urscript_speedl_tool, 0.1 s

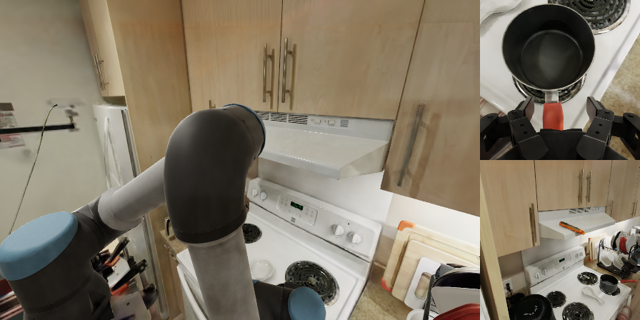R 163 690 395, 10 91 39, 97 -1 -23, 66. Camera 836, -1 33 95, 100 2 0

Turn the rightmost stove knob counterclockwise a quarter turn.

speedl(in_tool([0.224, 0.113, 0.058, -0.32, 0.71, 0.44]), a=5)
rq_move(92)
